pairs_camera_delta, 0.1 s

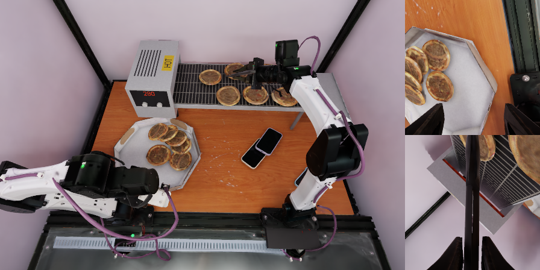R 123 -220 763, -80 -15 58, -3 98 22, 14. L -157 160 641, 27 26 93, -25 95 -19, 50. Camera 851, -2 -52 -85

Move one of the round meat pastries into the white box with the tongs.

R: position x=-2 y=+1 z=-6 rotation rx=-1.6 ry=-2.7 rz=-0.6 grip=-14 | L: position x=+0 y=+0 z=+0 grip=+1
